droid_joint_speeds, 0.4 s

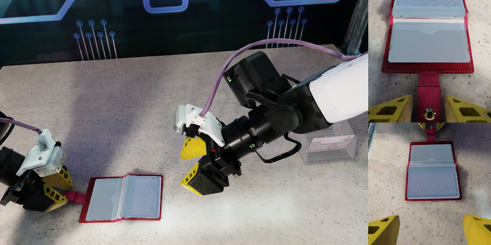R joints 36 87 40 -4 -38 -37, 221 -18 86, 3 79 -62, 100 -5 -1, 61. L joints 7 102 46 -45 44 104, 239 219 20, -6 -70 -71, -100 6 2, 32. Camera -125 -4 495, 75 -3 -66, -7 -100 -4

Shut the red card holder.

[0.00, 0.00, 0.00, 0.00, 0.00, 0.00, 0.37, 0.00, 0.00, 0.00, 0.00, 0.00, 0.00, 0.73]
